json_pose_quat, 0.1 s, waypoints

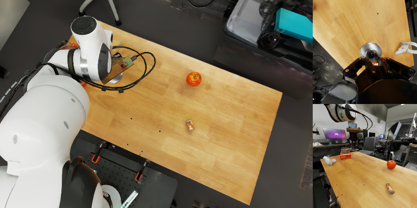R 523 206 181, 2 0 -100, -88 48 -2, 24. Camera 294 -115 990, 21 9 -97, 41 -91 0
{"arm": {"position": [0.523, 0.206, 0.181], "rotation": [0.008, -0.511, 0.860, -0.004], "gripper": 0.024}}

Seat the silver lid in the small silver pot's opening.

{"arm": {"position": [0.528, 0.304, 0.197], "rotation": [0.001, -0.505, 0.863, -0.002], "gripper": 0.000}}
